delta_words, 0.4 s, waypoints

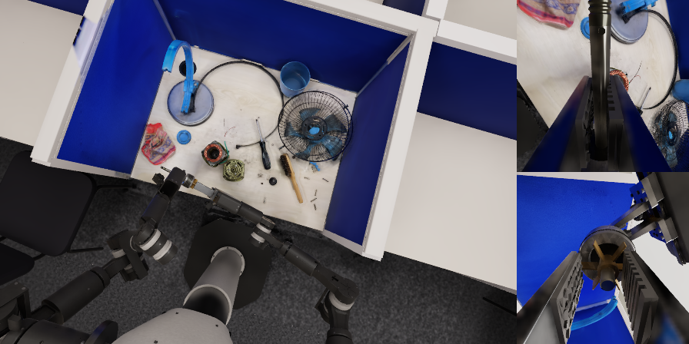R -196 1002 44, -83 -34 45, 30 -94 -16, 26. L -260 972 79, 6 82 57, 56 -50 66, 8. Camera 1228, 0 100 9, 100 0 0

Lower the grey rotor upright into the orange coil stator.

R right 5 down 3 near 8 tipaway 0 open 1 L right 5 near 3 tipnear 1 cw 1 close 8
